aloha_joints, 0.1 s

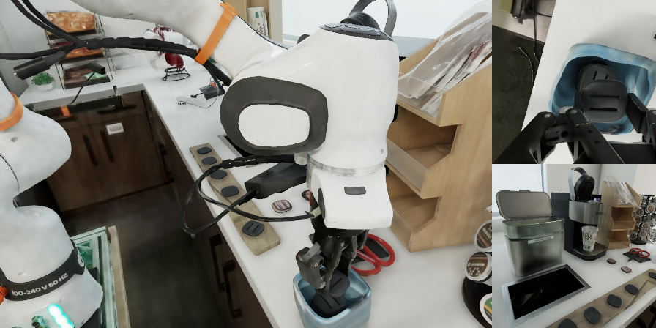R joints -46 4 10 -130 0 135 39, 425 -304 93, -1 0 -100, 96 26 -1, 44. Camera 206 -551 478, 32 81 -49, 91 -42 -9
[-0.800, 0.072, 0.180, -2.276, -0.005, 2.351, 0.679, 0.52]

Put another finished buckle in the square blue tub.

[-0.797, 0.122, 0.179, -2.302, -0.019, 2.431, 0.694, 0.04]
